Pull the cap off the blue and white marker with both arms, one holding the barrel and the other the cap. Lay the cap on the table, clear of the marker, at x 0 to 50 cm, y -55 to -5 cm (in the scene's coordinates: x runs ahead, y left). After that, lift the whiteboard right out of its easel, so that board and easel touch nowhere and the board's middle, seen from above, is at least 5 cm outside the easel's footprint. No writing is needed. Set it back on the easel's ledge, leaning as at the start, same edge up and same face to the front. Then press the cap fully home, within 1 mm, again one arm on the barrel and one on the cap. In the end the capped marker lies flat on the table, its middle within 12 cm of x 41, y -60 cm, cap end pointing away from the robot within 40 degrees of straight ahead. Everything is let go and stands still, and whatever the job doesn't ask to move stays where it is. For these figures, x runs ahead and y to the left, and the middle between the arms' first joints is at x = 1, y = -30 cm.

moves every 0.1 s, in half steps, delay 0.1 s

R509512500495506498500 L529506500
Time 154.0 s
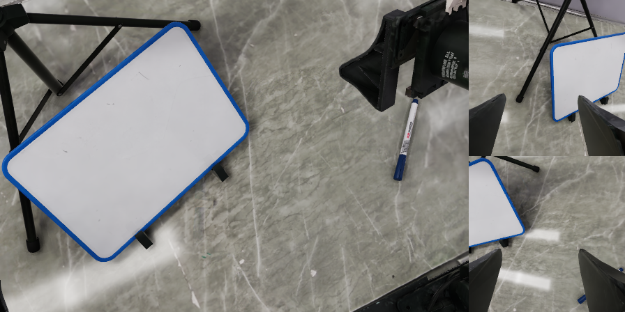C574 R540630318442551564581526552086 L428630254479525595590467529087

R520524500489514495500 L559510501
R528534502484520491493 L583516501
R534542502481524489493 L582520498498494499500
R538546504477526487495 L563518496500484500500
R533538504482522492500 L529512498501478498500
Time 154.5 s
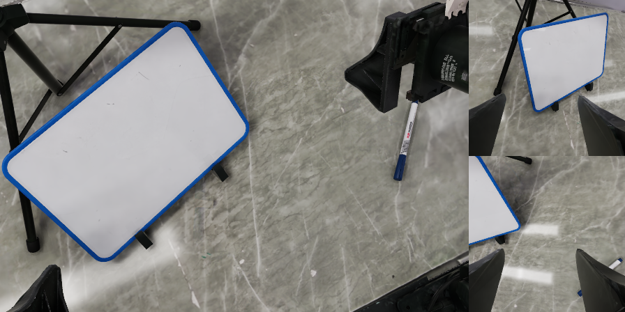C574 R543635318449558564585527545080 L447632255489525596593468519087

R533538504483524490495 L529520500500478500500
R534536502483526490495 L535520505500480500500
R538542504481528489500 L557520506499486502500
R531536503483524490500 L545510507503488499500
R534538502483524490495 L540506509504488500492
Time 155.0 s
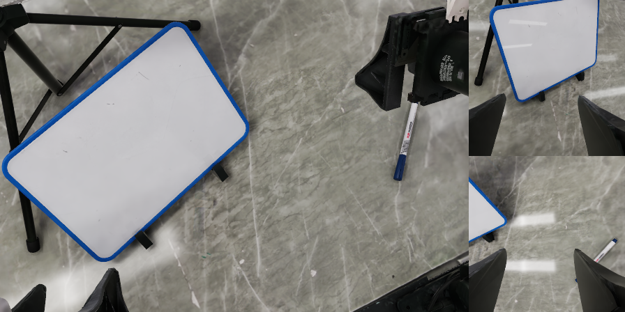C574 R548641318460567563591526531076 L461638255489530595594473519087

R537538501481524489495 L545500512505488498492
R541542501479528488500 L564502514504494500493
R535536501483524490500 L556498512505496498500
R533534500483524490495 L554492516505496498492
R535534501483524490495 L558480518509500495493
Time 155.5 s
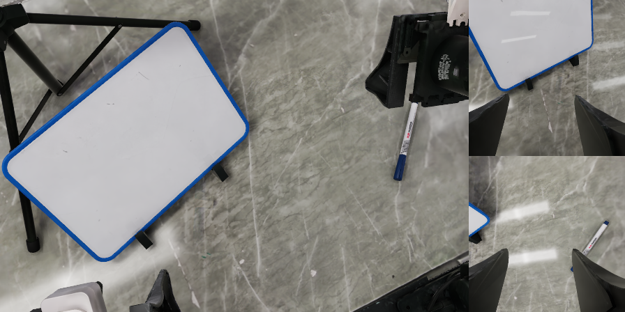C574 R552647318470575559595523519070 L471646256489535593596480519077

R540540503482528487500 L577476520509504495495
R534532502485524489500 L562478518507504494500
R535532501485524489495 L562486518504506495489
R536532499483524488495 L566488519503508497489
R542540499480528486500 L584492523500516500492
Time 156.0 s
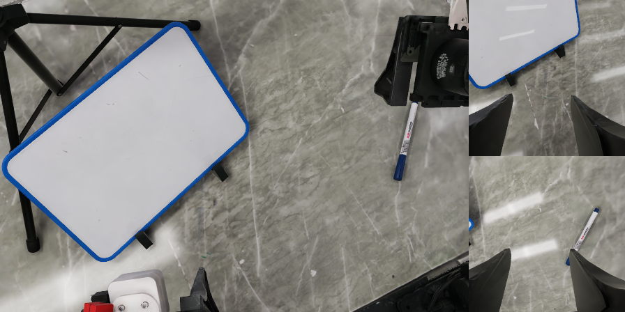C574 R557653318481582554598520505062 L484648257496537593598483512062

R536534499483524488500 L570490519501512498500
R538532500483526488495 L572494520498518499489
R540532499482528487495 L579496519496524500489
R542536499480528486500 L588498520494528504492
R547546499477532483495 L596506520490534507489
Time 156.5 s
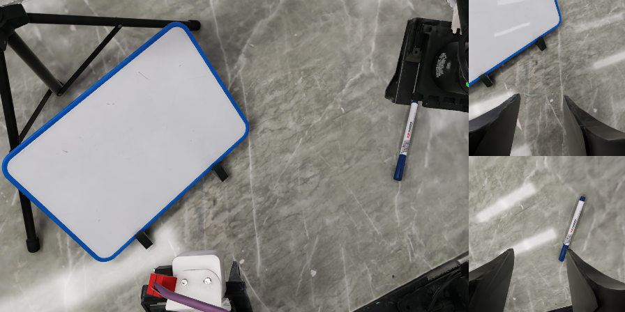C574 R562660318491588546599514492058 L495652260502542591599487504052

R550548501477534483495 L597510518490538508489
R545540503482530485500 L585504517491534505492
R539546502486524487500 L569498512494528504494
R530546501492518490500 L554492507497522501495
R524550500493516490500 L545486507500516500500
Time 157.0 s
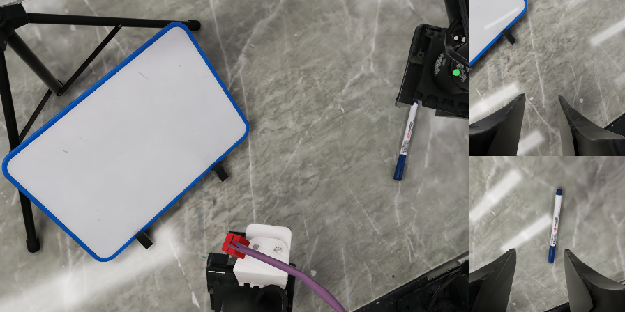C574 R568670317504594534597505476054 L509657263516551584599492486037

R521550503495514491500 L537488506500514500500
R518540508500512491500 L532490506500512500500
R514524513503510493500 L525488503501510498500
R512520512503508493500 L521484503503506499500
R512518512504508495500 L516482503503504497500
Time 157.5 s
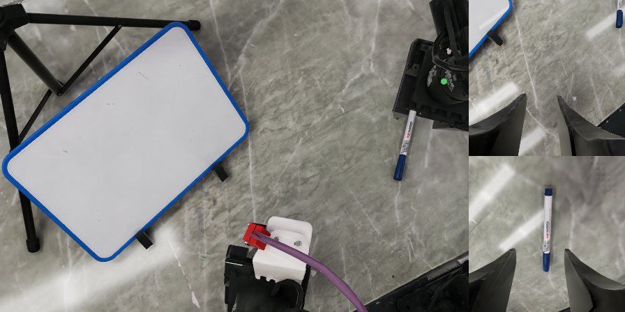C574 R570677316507595530596501472054 L512658263520553582598493481037

R512522508502506495500 L515482505
R513522506502506495500 L514482504
R512522508502506495500 L514482504
R511520509502506495500 L512484503
R511516509502506495500 L508490502
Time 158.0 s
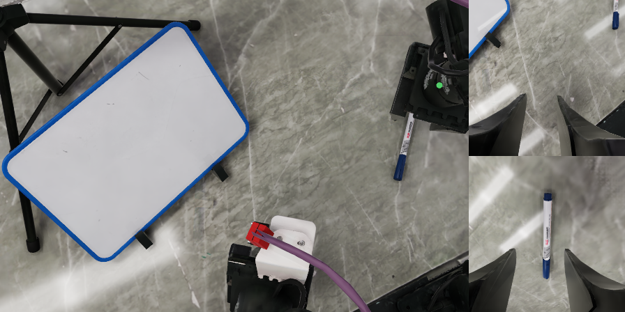C574 R570681316507595530596501472054 L513657264521552583598492481037

R509510509502506495500 L504496502
R510506507502506495500
R511504505502506495500
R511504505502504495500
R512504503502504495500
